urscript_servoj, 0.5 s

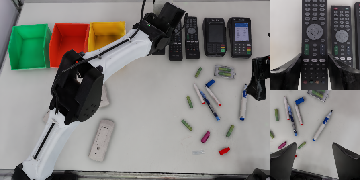R joints -8 65 60 -54 -13 -19, 258 -314 176, 54 15 -83, 26 -96 0, 73. L joints -40 145 124 -24 -29 -26, 521 -49 59, 78 -3 -62, -4 -100 1, 50. Camera 1 3 703, 42 4 -91, 2 -100 -4
servoj([-0.1323, 1.1350, 1.0522, -0.9350, -0.2292, -0.3343]) # right
rq_move(38) # right
servoj([-0.7064, 2.5320, 2.1613, -0.4272, -0.5026, -0.4552]) # left
rq_move(107) # left

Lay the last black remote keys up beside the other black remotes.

rq_move(36) # right
servoj([-0.7013, 2.5898, 2.1804, -0.4597, -0.4708, -0.4780]) # left
rq_move(149) # left
